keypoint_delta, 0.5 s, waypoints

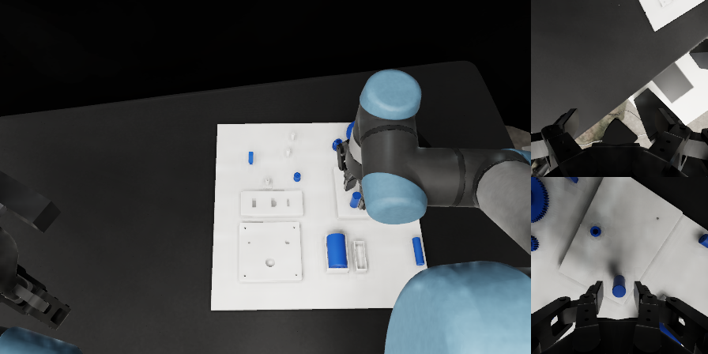R 166 835 422, 0 100 0, 51 0 -86, 36. L -270 584 164, 2 100 1, 86 -1 -50, 85. Camera 900, 0 88 48, 100 0 0

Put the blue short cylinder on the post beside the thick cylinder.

R500521499501499500501499500
